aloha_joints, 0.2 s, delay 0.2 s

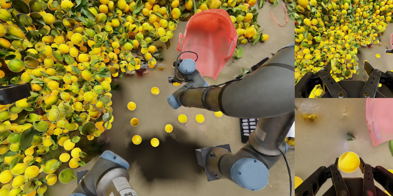R joints -62 -132 -121 -17 83 34, 512 -237 23, 5 -11 -99, -13 -99 11, 54. L joints -46 -55 -110 -84 70 41, 380 378 606, 49 -2 -87, -2 -100 0, 88. Camera 239 94 958, 20 -11 -97, -16 -98 8
[-0.797, -0.954, -1.916, -1.475, 1.214, 0.716, 1.00, -1.090, -2.309, -2.116, -0.297, 1.446, 0.598, 0.62]

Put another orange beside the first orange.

[-0.797, -0.954, -1.916, -1.475, 1.214, 0.716, 1.00, -0.990, -2.038, -2.193, -0.487, 1.484, 0.621, 0.17]
